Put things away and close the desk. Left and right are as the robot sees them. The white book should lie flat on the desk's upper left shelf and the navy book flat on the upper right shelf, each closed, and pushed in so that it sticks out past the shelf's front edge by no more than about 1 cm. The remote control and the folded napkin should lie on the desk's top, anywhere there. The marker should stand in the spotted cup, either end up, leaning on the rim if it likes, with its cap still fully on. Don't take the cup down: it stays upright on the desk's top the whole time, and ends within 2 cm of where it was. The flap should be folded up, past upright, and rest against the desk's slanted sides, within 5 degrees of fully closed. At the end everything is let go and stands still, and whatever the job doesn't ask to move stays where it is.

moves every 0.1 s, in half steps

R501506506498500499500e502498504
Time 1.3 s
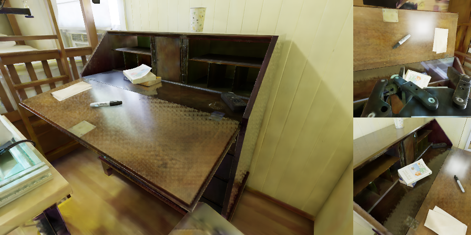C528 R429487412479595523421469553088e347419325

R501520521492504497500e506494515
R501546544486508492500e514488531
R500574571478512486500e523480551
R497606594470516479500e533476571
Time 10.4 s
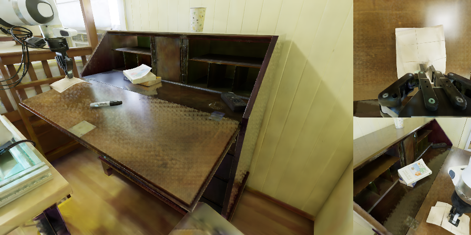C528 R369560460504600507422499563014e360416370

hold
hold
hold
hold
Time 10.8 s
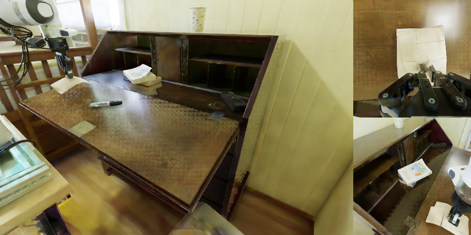C528 R369560460504600507422499563014e360416370

hold
hold
hold
hold
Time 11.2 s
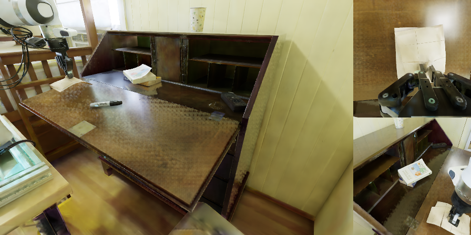C528 R369560460504600507422499563014e360416371

hold
R527466521
R552428541501500498490
R575396556502500497490
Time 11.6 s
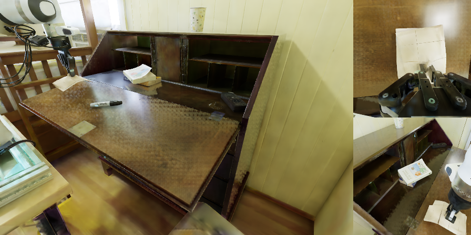C528 R372556464503600508423497563014e360416370

R589374559
R590364557502498494490
R586364552502496494490
R582366551501496496490
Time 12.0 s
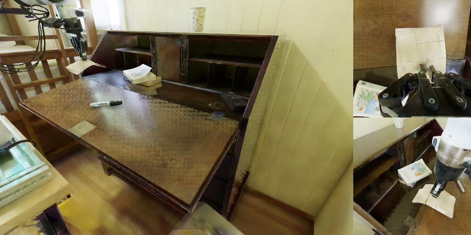C528 R384541473505599511423497563014e360415367

R580368550501496496490
R579370551
R581370553500498497490
R579372554500498497490
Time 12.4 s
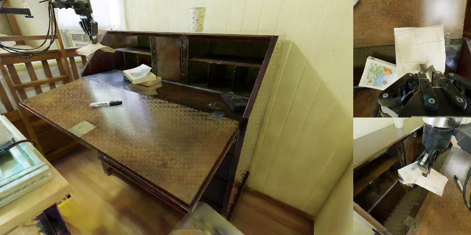C528 R397522482507599514422497563014e360415366

R581374558500498497490
R585384566498496496490
R590390573499496494490
R586412572499496494490
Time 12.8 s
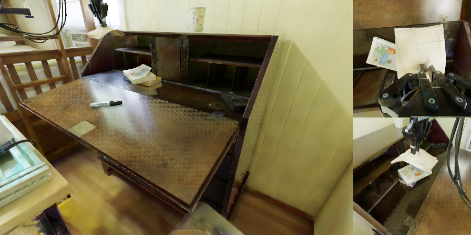C528 R411502492510598518422496562014e365416369

R580432570499496494490
R574446565499496494490
R555462550498496493490
R553466552498496493490
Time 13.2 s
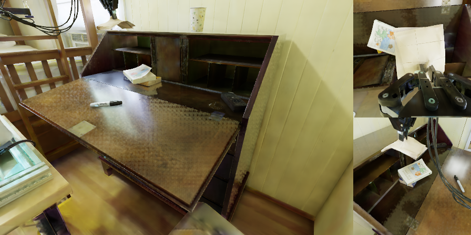C528 R421495501511597521421496562014e371418376

R557468554501496493490
R563466562502496491490
R553472549501496493490
R555478556502496491490
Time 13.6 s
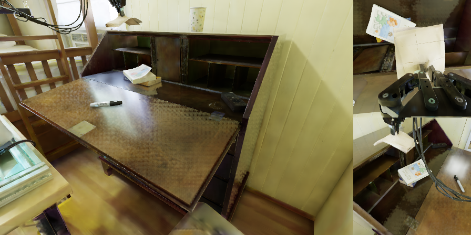C528 R429492509514596524421496561014e376421382

R557482560503496490490
R564484570504496488490
R552486561503496490490
R554490567506496489490
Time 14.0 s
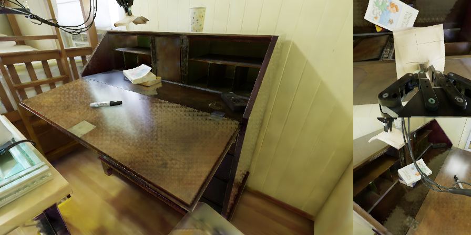C528 R437491517517595527420497560014e382426387

R556492574507496488490
R562492584510494487490
R549494571507494488490
R551496575507496488490
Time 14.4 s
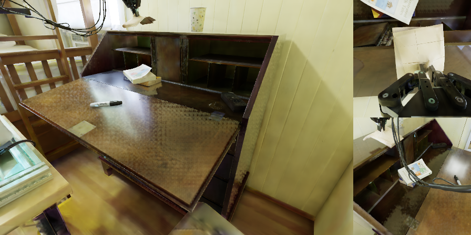C528 R445491526519593531419497559014e387431394

R554496580508496486490
R561496588511496486490
R547494572507496488490
R546512568507496488490
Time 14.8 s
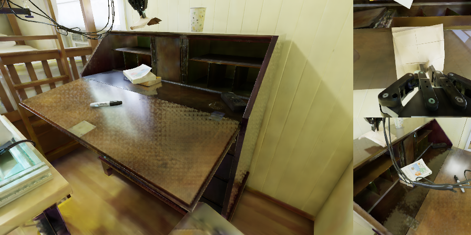C528 R452493535522591535419497558014e391438401

R540524562506496489490
R537528560506496489490
R529522548505496491490
R519520538502498491490
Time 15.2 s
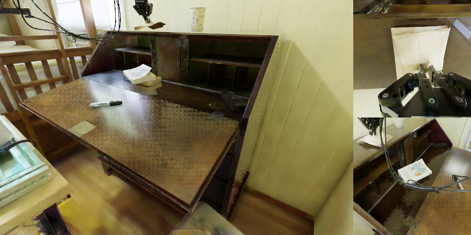C528 R457498540523590538418497557014e394445405

R512516527502498491490
R507514521502498491490
R504512518501498493490
R505510514499498492490
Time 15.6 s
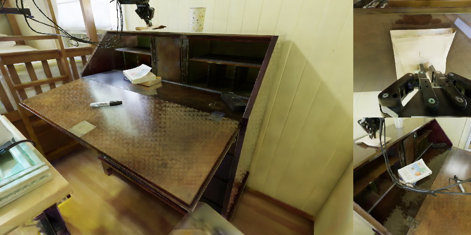C528 R459503543524589539418497557014e395448407

R503508512499498492490
R501506511499498492490
R501506511499498492490
R501504511498500493490
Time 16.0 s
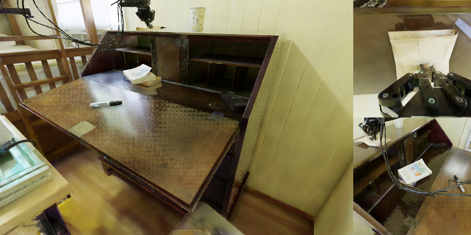C528 R459506543524589539418497557014e396449408

R500500510498500493490
R498496509499500494490
R498496509499500494490
R498496509499500494490
R498496509499500494490
R498496509499500494490
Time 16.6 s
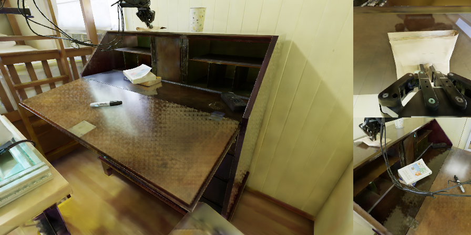C528 R459506544524589539418498557014e396449408

R498496509499500494490
R498496506
R499498504
hold
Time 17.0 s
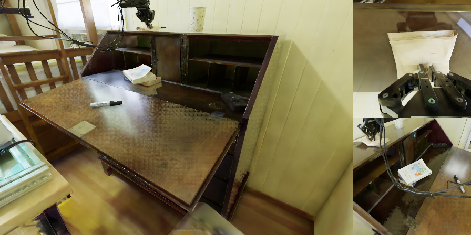C528 R459506545526588539417500556014e395450409

hold
hold
R501498498500502500540
R501498498500500500540
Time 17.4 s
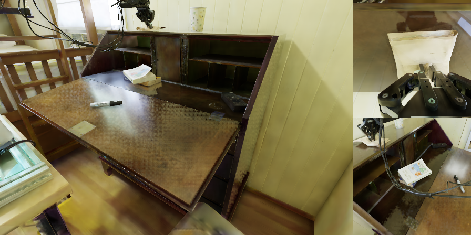C528 R459506545526588539418500557020e395450409

R501498498500500500540
R500498497500500500539
R500498497500500500530
R498498499500500500520
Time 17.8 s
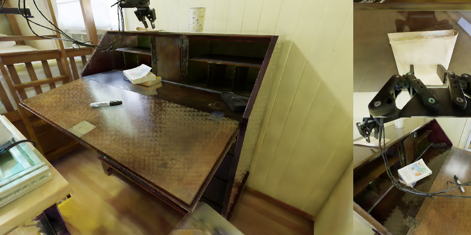C528 R459506545526588539418500557058e395450409

R498498499500500500511
hold
hold
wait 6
R482462474
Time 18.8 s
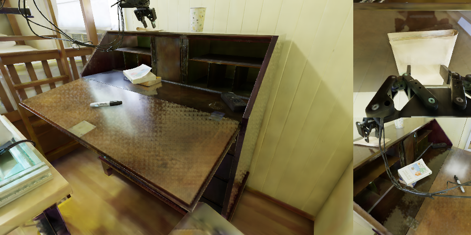C528 R459506545526588539418500557064e395449408

R465428447
R441408413
R421402383
R409412360
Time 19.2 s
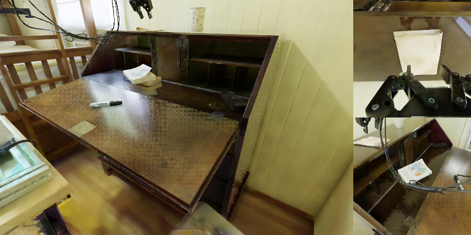C528 R454492538528587540418501557064e390439401

R426448384496500505500
R425458378496500505500
R445484411
R461500436
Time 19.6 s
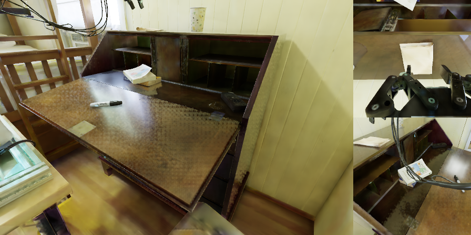C528 R446483526529588539418501557064e383427390

R474510459
R483514476
R487514485501498506500
R489510489501498506500
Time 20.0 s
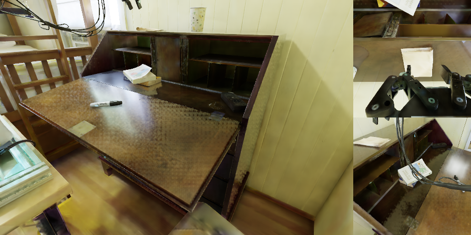C528 R444484522528588538418501557064e381425386

R490504490
R493500492
R495496496
hold
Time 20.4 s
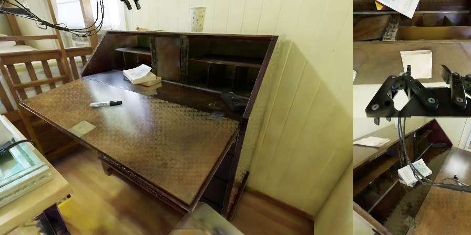C528 R443484521527588538418500557064e381424385

hold
hold
hold
hold
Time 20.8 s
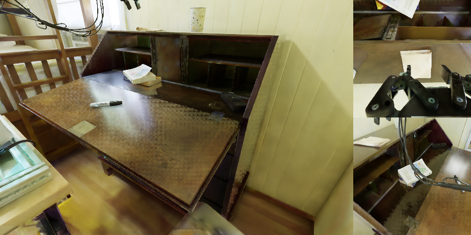C528 R443484521527588539417500556064e381424385

hold
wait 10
R507516491498504503500e503500500
R526554454491510511500e505498494
R550608397484522523500e509494482
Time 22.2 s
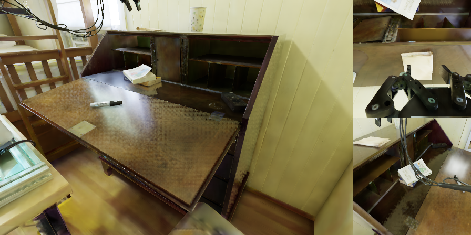C528 R445488519525590537419498558064e381424385

R570668329476536534500e510490467
R556636351479530527500e506488469
R548660304476538534500e501484460
R525676256473548545500e494478449
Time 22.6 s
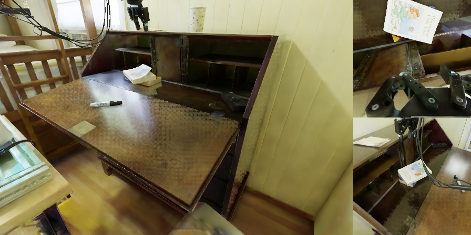C528 R455509500515596525429493570064e385424383

R508634298477540536500e487478455
R492646253477548543500e485474445
R460646226479558550500e479472436
R454606282485546539500e475474445
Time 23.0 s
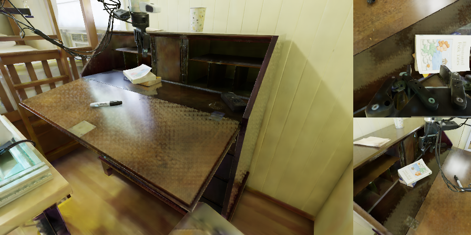C528 R458538462493599511455487588064e387423377

R434608263485552542500e473472441
R409596272487556543500e469474443
R416566328490544533500e468476453
R409558333490544533500e467478454
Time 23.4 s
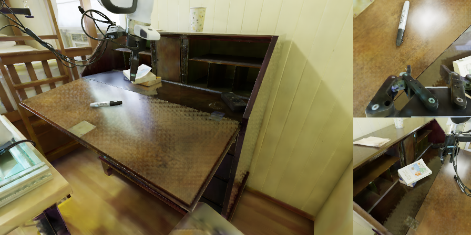C528 R450555432475597508481487597064e387421371

R411540364493540528500e468480460
R418526393496534525500e469482465
R440510428496522515500e471484472
R462494460498512509500
